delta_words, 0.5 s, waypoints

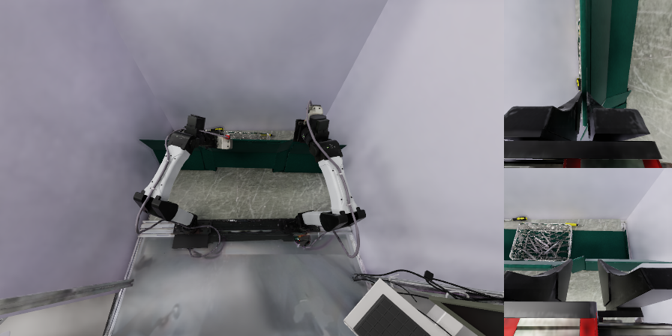R 252 573 540, 0 43 90, 100 -1 1, 50. L -146 625 534, 58 62 53, -1 65 -76, 9. Camera 965, 2 86 51, 100 -3 0

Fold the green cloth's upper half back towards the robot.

R right 0 tipaway 0 open 1 L left 3 down 18 near 76 tipnear 6 ccw 1 tipleft 1 close 9
